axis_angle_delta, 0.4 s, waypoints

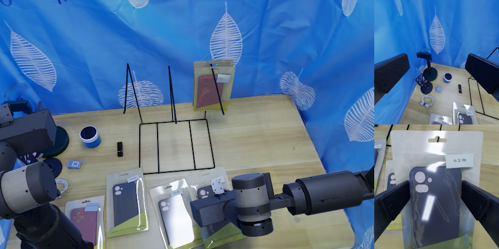R 378 -72 90, 51 17 -84, 27 -96 -4, 72. L 475 376 364, 86 31 -42, 34 -94 1, 86. Camera 78 4 867, 58 -1 -81, -1 -100 0

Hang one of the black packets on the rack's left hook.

right position: 4.1 9.9 4.2; rotation: 0.61 -0.70 0.36 24.9; gripper: 6.1
left position: 0.0 0.0 0.0; gripper: 8.6
